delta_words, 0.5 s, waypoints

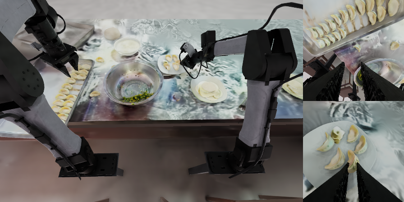R 196 510 613, -50 71 49, 59 -14 80, 19. L -322 364 377, 0 100 -1, 47 1 88, 39. Camera 541, 1 84 54, 100 -1 0

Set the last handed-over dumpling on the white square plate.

R left 2 down 2 away 4 tipaway 1 ccw 1 close 1 L right 0 tipaway 0 open 1
